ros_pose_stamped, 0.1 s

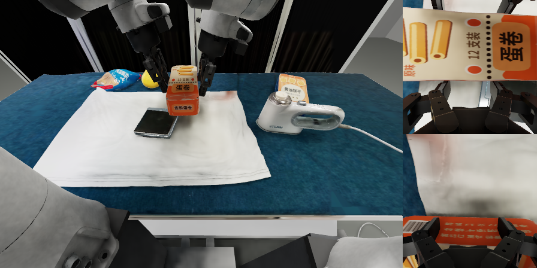R 433 72 82, -2 24 -97, -98 -19 -3, 81. L 417 183 91, -4 -31 -95, -98 -19 10, 57. Camera -23 12 331, 69 9 -72, 13 -99 0
right_pose: {position: {x: 0.4334, y: 0.0725, z: 0.0819}, orientation: {x: -0.766, y: 0.631, z: 0.084, w: 0.089}}
right_gripper: {position: 0.0813}
left_pose: {position: {x: 0.4168, y: 0.1832, z: 0.0908}, orientation: {x: 0.766, y: -0.624, z: 0.082, w: 0.133}}
left_gripper: {position: 0.0573}

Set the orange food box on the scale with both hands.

right_pose: {position: {x: 0.4012, y: 0.0994, z: 0.0862}, orientation: {x: -0.760, y: 0.637, z: 0.086, w: 0.097}}
right_gripper: {position: 0.0809}
left_pose: {position: {x: 0.3880, y: 0.1907, z: 0.0945}, orientation: {x: 0.760, y: -0.630, z: 0.081, w: 0.140}}
left_gripper: {position: 0.0572}
